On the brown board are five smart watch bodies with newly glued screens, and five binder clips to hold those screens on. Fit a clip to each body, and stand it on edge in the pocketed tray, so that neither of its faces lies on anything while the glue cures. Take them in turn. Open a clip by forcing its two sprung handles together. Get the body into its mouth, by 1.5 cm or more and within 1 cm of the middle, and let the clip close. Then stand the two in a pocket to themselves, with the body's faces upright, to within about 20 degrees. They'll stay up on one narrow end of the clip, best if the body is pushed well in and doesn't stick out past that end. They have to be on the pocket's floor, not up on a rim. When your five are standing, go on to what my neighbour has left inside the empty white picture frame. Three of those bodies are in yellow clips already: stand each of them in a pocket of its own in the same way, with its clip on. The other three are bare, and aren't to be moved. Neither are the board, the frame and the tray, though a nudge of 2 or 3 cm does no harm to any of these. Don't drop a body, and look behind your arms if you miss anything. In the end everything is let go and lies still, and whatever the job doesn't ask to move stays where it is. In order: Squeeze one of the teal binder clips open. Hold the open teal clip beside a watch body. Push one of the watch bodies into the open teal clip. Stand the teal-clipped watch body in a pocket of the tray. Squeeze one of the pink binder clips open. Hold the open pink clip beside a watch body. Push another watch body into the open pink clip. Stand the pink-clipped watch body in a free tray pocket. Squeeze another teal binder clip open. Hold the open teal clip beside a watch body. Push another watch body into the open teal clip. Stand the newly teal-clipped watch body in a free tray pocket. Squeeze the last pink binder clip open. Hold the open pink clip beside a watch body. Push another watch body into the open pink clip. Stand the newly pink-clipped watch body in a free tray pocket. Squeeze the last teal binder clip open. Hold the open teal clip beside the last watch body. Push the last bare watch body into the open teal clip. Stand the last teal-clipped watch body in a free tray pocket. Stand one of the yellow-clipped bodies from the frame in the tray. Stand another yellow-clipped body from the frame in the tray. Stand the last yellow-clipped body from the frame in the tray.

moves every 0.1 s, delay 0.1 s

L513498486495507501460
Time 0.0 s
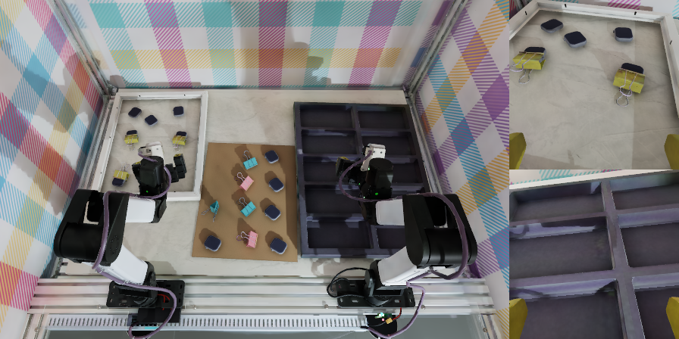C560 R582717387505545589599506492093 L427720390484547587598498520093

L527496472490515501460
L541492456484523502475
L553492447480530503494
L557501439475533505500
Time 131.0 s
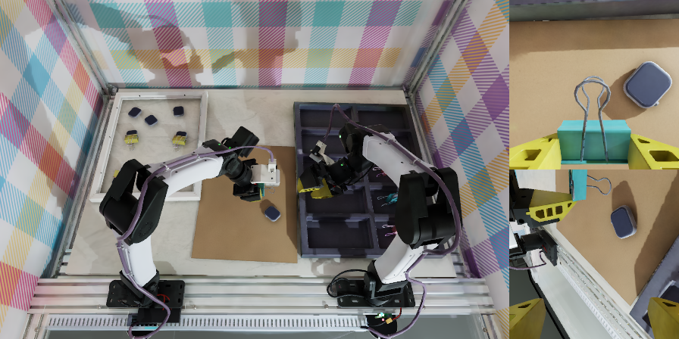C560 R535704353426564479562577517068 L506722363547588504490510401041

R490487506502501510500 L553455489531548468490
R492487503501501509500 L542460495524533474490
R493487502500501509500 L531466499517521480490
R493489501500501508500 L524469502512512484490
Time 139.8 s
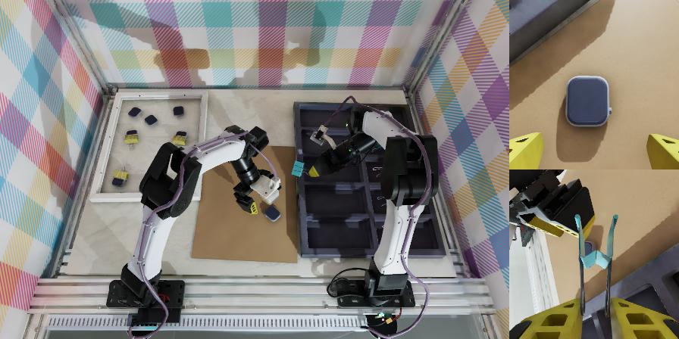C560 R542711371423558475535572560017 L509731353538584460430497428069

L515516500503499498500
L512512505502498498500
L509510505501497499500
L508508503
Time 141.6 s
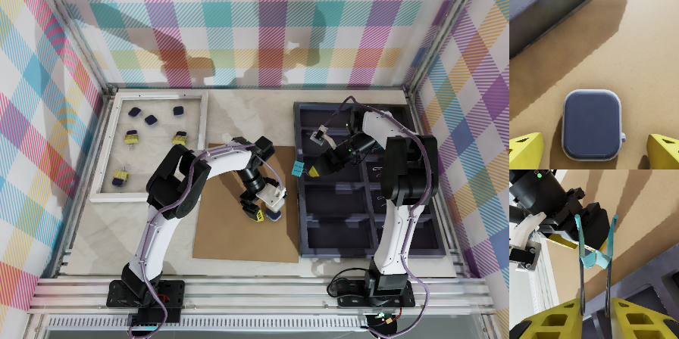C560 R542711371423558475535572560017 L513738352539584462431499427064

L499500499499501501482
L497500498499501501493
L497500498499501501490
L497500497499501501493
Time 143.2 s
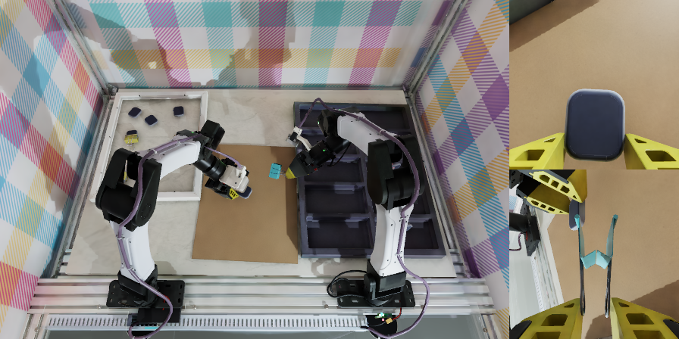C560 R521711370425558470534574558017 L488726367559580490457521412038

R457498510496504502490 L494454558541493476490
R479499510498504501490 L515451539534499481490
R493498507500503501490 L524452525526503485490
R496497505 L521456517520503488490
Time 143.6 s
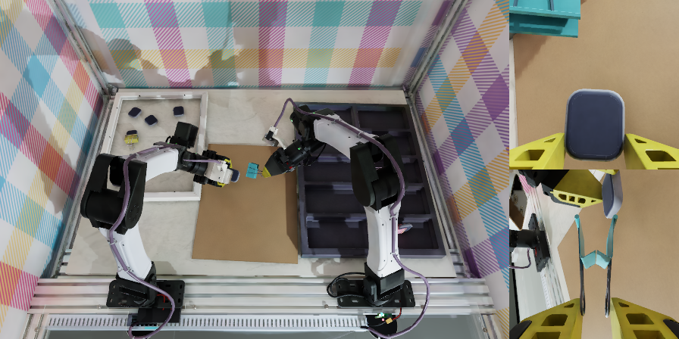C560 R508711371424556468535577554017 L483725380570570515471547417038

R497497505 L512461513515501490490
R497497504503500502490 L508464511513500491490
R497497503 L507465510512501491490
R498497502 L507465509512501491490
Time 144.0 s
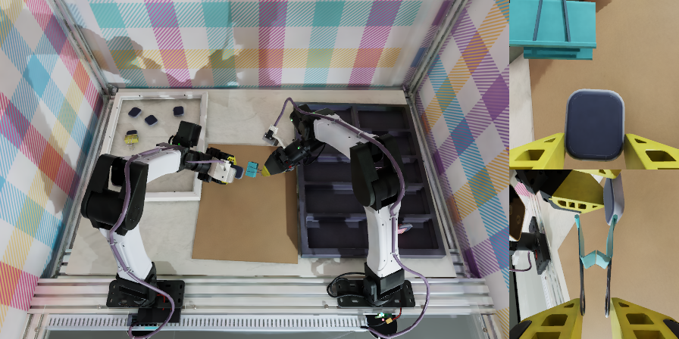C560 R507711372423556469535577553017 L485723382572567518471552419038

R499497501 L506468509511501492490
R500498501 L504476508509500494490
R500498500 L502488506505500497490
R499498500 L501497504
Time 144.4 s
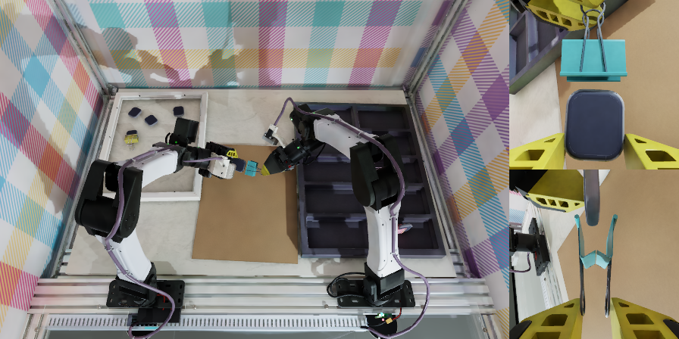C560 R507711372423556470534577554017 L487714383576560523474561425038

L500501502
L499502502
L499502501
L499502501
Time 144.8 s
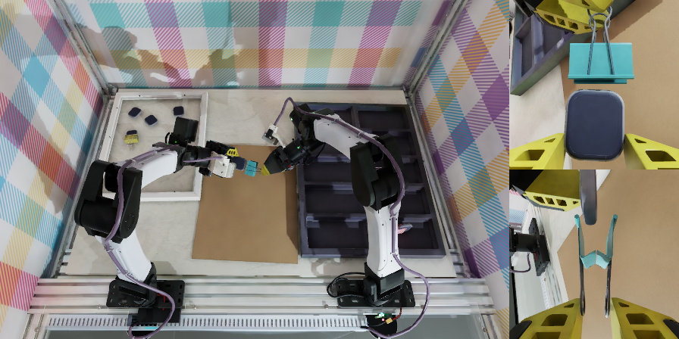C560 R507711372423556470534577554017 L487714384577559523475562425038

L500502500
L500502500
L500502501
L499502501
L499502501
hold
L502503500499499501490
L504504499497498502490
L508503498497498501490
L511503497497499501490
L513502496
L513501497499500500490
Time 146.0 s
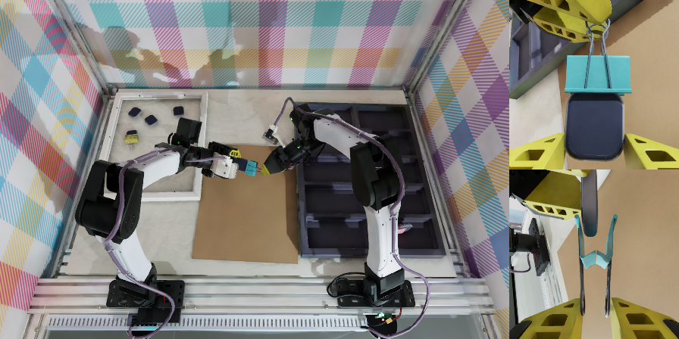C560 R507711372423556470534577554017 L490714382577560521475560424038

L510501500
L507501501500499498490
L505502502
L504502502
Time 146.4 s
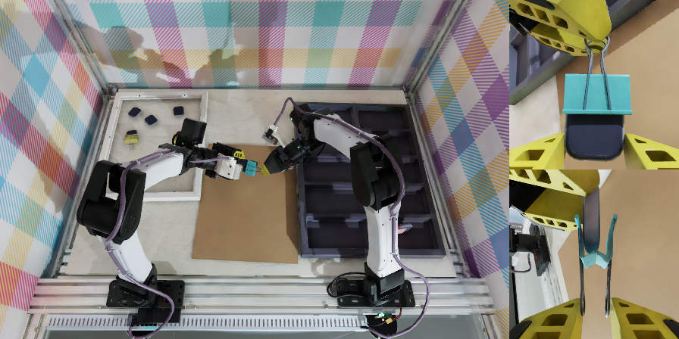C560 R507711372423556470534577554017 L492713381578559521475560424038

L503504500
L502505499
L502505499
L502506498
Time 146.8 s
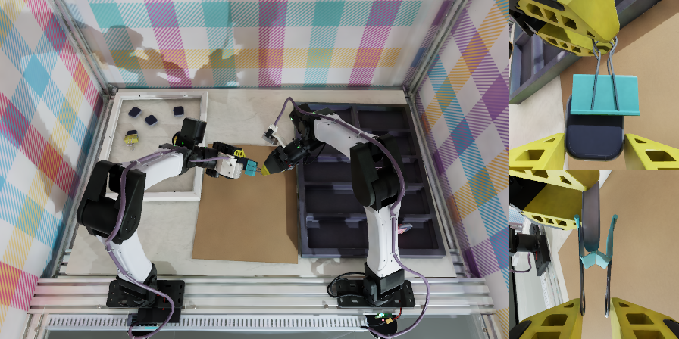C560 R507711372423556470534577554017 L493713382578558522476560424038

L502506498
L501506498
L500504499
hold
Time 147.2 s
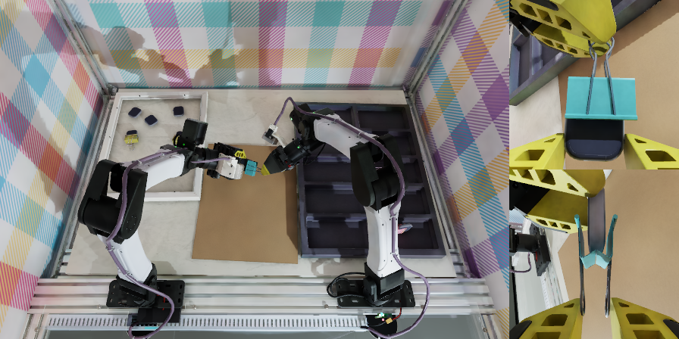C560 R507711372423556470534577554017 L493714382578558521476560423038

hold
hold
R501500500500500499537
R501500500500500499537
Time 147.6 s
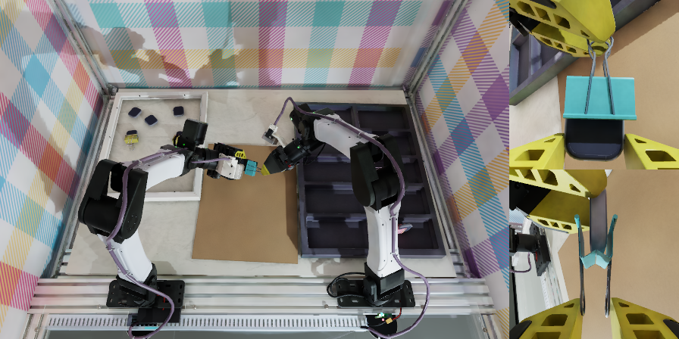C560 R507711372423556470534577554021 L493714382578558521476560423038

R501500500500500499527
hold
hold
hold
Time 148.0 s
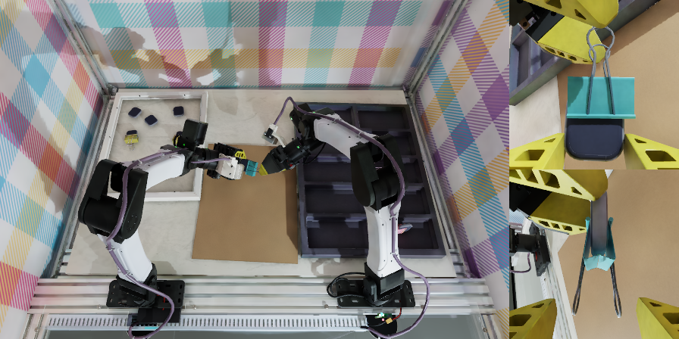C560 R507711372423556470534577555052 L493714382578559521476560423038

R492500506
R483500512499501499500
R475501517497502499500
R472512515493502498500
R480524507490502496500
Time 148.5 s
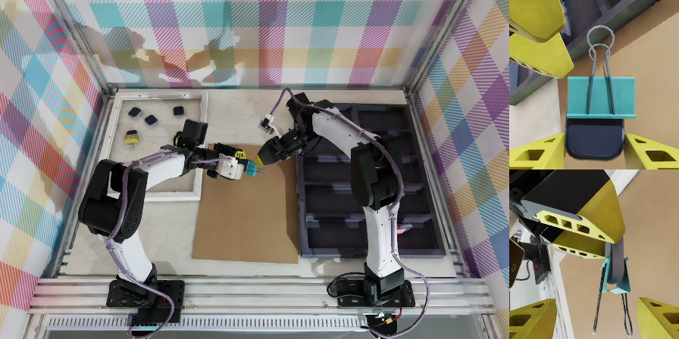C560 R502704378421556474532573560052 L493714382578559521476560423038

R490527501490502496500
R497524498491502496500
R498521499493501497500
R498521499493501497500
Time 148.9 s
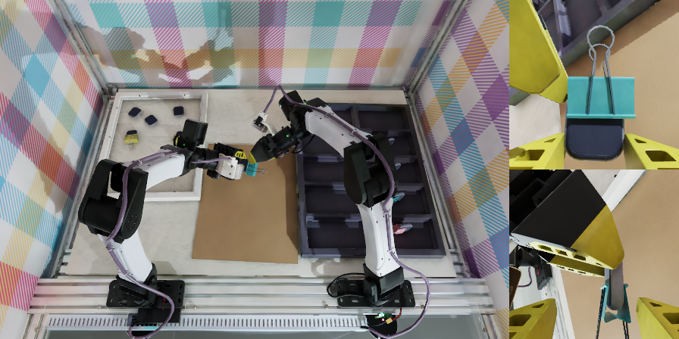C560 R499705379421556473533575558052 L493714382578559521476560423038

R498521499493501497500
R499519498494501497500
R499512498496500498500
R499504499
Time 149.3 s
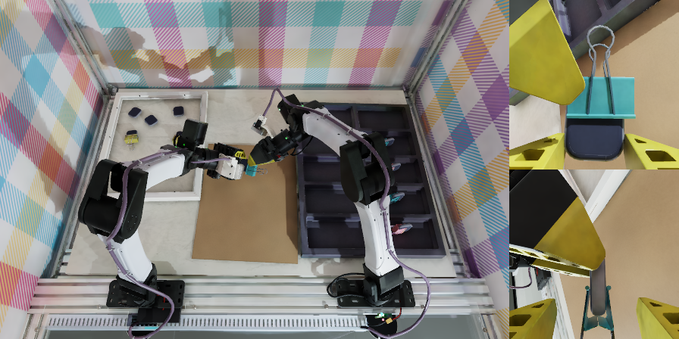C560 R499710379422556471536577553052 L493714382578559521476560423038

hold
hold
hold
hold
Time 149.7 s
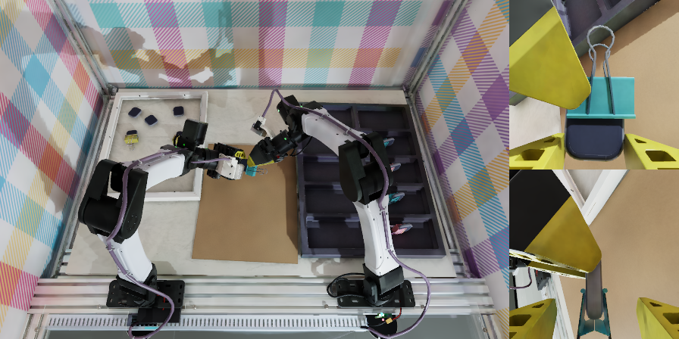C560 R498711379422556471536577553052 L493714382578559521476560423038

R500500499500500500460
R500500499500500500460
R500501499500500500477
R500501499500500500491
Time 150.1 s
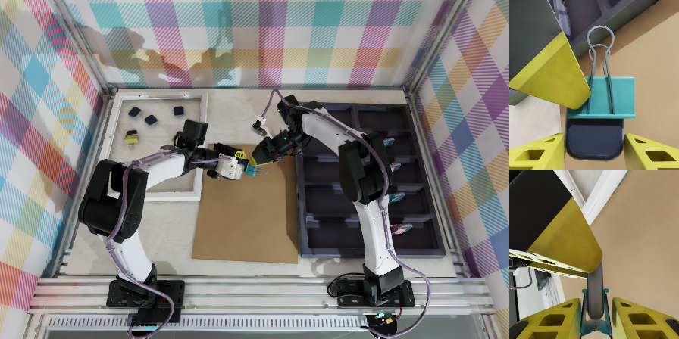C560 R498710379422556471536577553019 L493714382578559521476560423038

R501501499500500500492
R501501499500500500492
L500500500500500500532
L500500500500500500532
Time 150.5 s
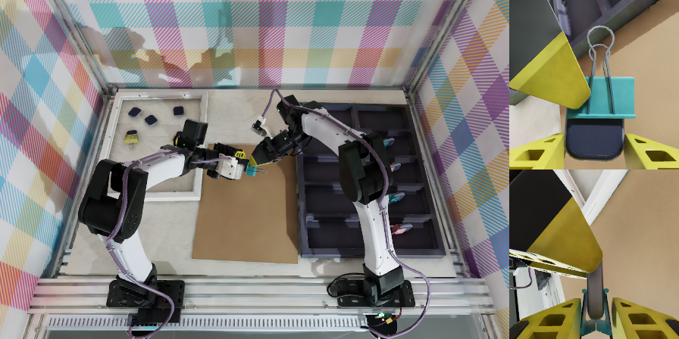C560 R498710379422556471536577553019 L493714382578559521476560423044

L500500500500500500520
hold
hold
hold
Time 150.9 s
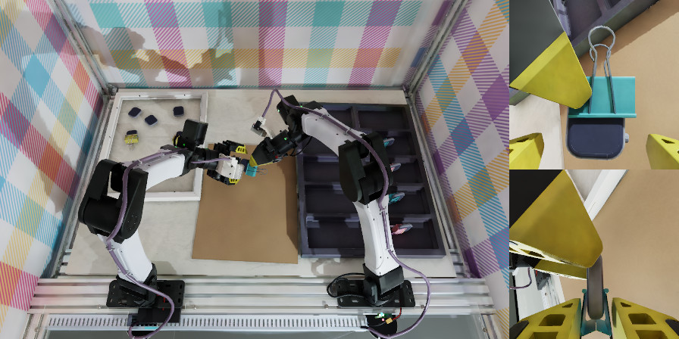C560 R498711379423556471536577553019 L493714382578559521476560423069

L485495501
R499498500 L469491502
R499497501 L452488503498497501491
R499497501 L442483504496495501491
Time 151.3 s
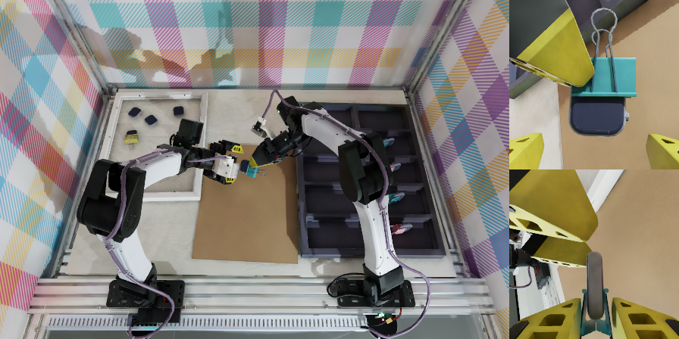C560 R499711379423556470536577552019 L488715383577560522478558422067

R516498512509500501490 L435486510486478502495
R532500523517500502490 L430490517477462502500
R550501535526499501490 L427496521473452501500
R564497546534499500490 L424500525472447501500
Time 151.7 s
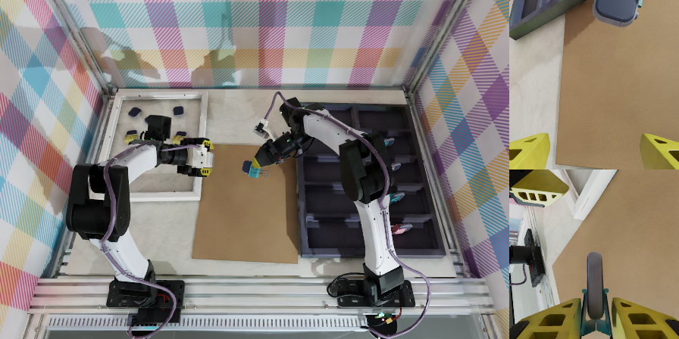C560 R503714380423557472536575556019 L466716388569566532498545411060

R568490550539497499490 L423500527475444499500
R566487548541495497490 L422500529478443498500
R564486546541493494490 L421503528480441496500
R563487545541492492490 L420505529481440496500
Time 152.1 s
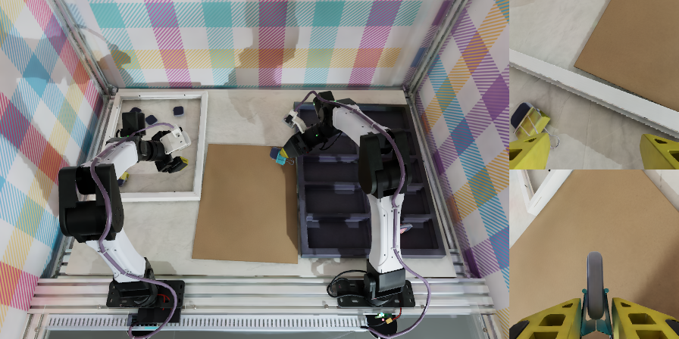C560 R524717395424564491538555575019 L442718396547575546548522415060

R564487546540492489490 L420509529483439494500
R566486549539491487490 L419510529485438494500
R561483549537492486490 L419509527489438493500
R556484548533492486490 L419507528492439494500
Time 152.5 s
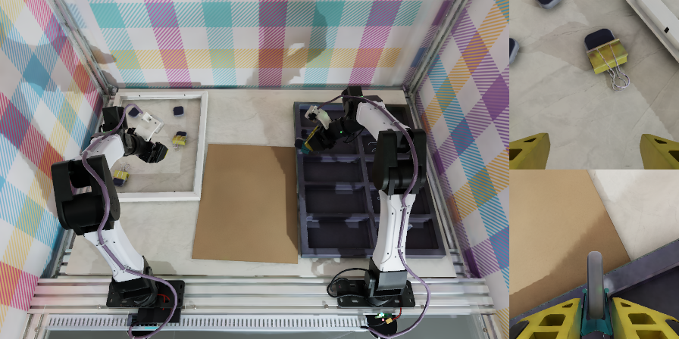C560 R545718406430571509537525589019 L419722404522582552588506453060

R536491532523494489490 L426505527496447495500
R519496519514495493490 L433503527499454497500
R509501510507497496490 L455500518500469499500
R504500508504498497490 L472497511501481501500
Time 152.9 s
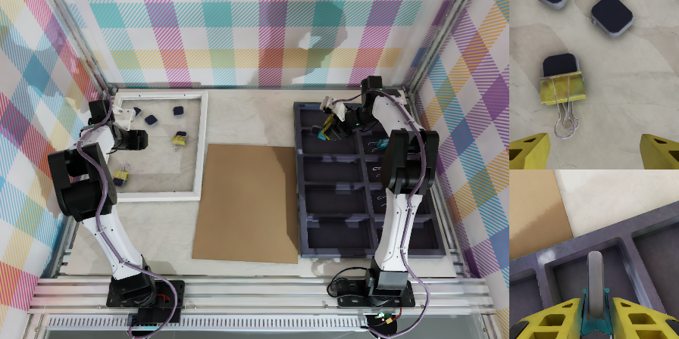C560 R556715413436574521534503594019 L399725412501586552600499500060

R504500508503499498490 L485494505501490502500
R504500508503500498490 L489494505502494503500
R503500506 L490494505502495503500
R502500504 L490494505502496503500
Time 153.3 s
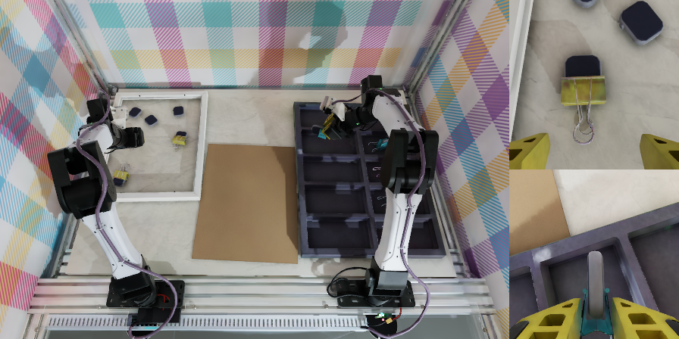C560 R556715414437574522533500594019 L396726413497586551599497510060

R502499504 L491493505502497503500
R501499503 L493494505502499502500
R501499502 L495496504
L497499502
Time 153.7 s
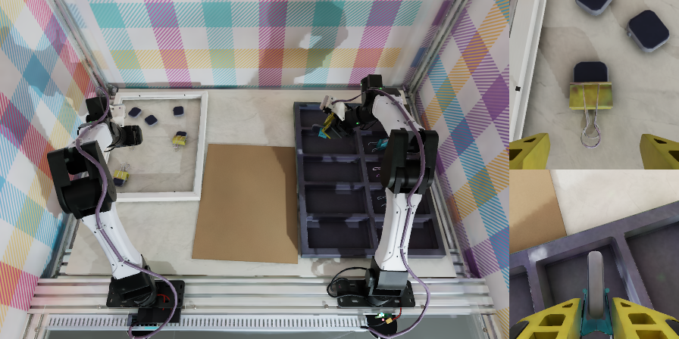C560 R556715415438575523533499594019 L394724414494585552599499512060

hold
hold
hold
hold
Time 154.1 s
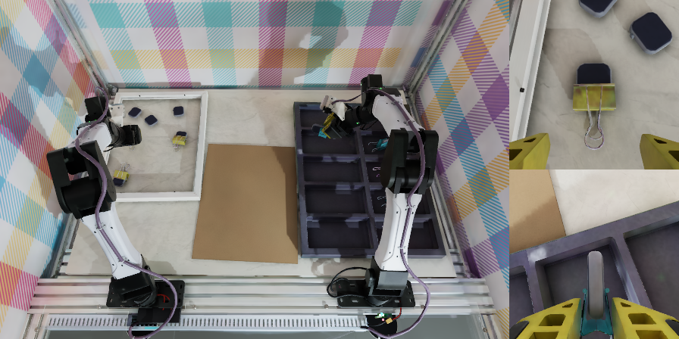C560 R556715415438575523533499594019 L394724414494585552599499513060

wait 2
R498512503501499500490 L498510511502498501500
R497523507502499500490 L496521522503497502500
R497533504 L496531524502497501500
R498539498498499500490 L499533521
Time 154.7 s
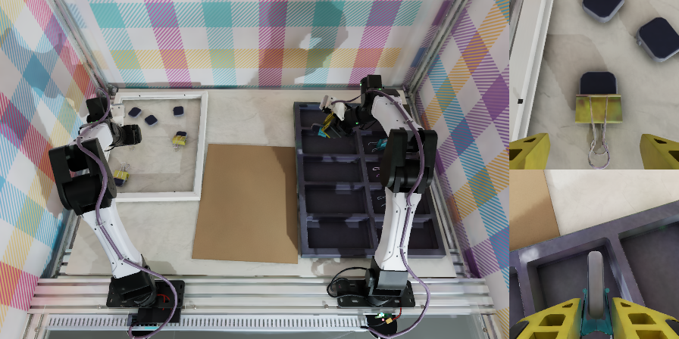C560 R556717417438574525533496594019 L392729417492584553599500514060

R498533494497499500490 L501522513
R498525495 L503511509501499500500
R497519494 L504504507
R497518492 L505505505500500499500
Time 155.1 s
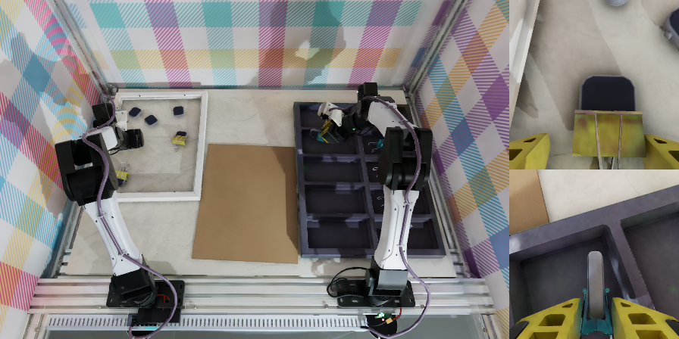C560 R557724418438574524533497594019 L390738420491585552599500516060

R497517491497499501490 L506506503
R497514491497499501490 L507505502
R498511492497499500490 L507502501
R498509492497499500490 L507501501
